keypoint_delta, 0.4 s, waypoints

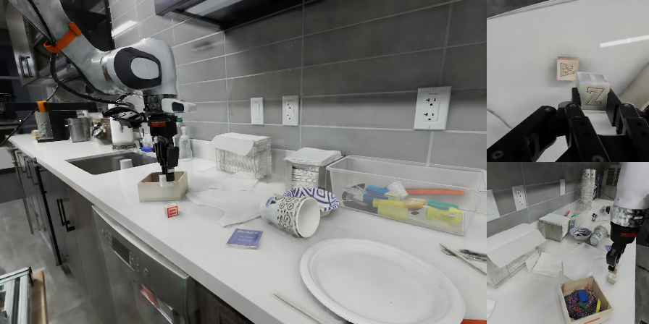R -217 189 657, -1 100 -3, -58 2 82, 30. Camera 294, -1 23 97, 100 4 0

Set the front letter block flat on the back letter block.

R509529474482501533517499486
